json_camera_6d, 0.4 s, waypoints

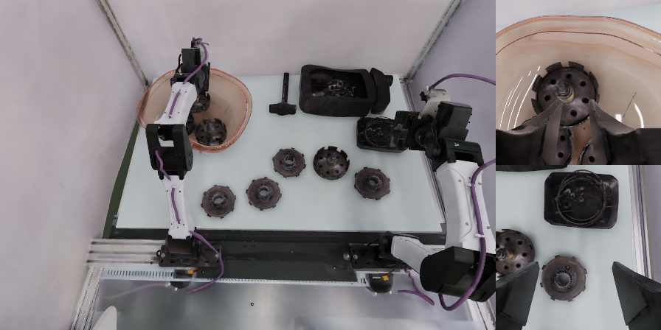R 469 -84 829, 12 -38 92, 99 7 -10, 85. L -186 -312 1067, -4 -42 91, 99 11 9, 31. Camera 950, -6 -46 -88
{"right": {"position": [0.469, -0.084, 0.829], "rotation": [0.026, -0.921, -0.390, 0.993, 0.068, -0.096], "gripper": 0.085}, "left": {"position": [-0.186, -0.312, 1.067], "rotation": [0.134, -0.903, -0.409, 0.990, 0.106, 0.090], "gripper": 0.031}}

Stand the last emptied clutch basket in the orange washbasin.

{"right": {"position": [0.468, -0.084, 0.828], "rotation": [0.026, -0.920, -0.390, 0.993, 0.069, -0.096], "gripper": 0.086}, "left": {"position": [-0.199, -0.327, 1.093], "rotation": [0.129, -0.898, -0.421, 0.990, 0.095, 0.102], "gripper": 0.032}}
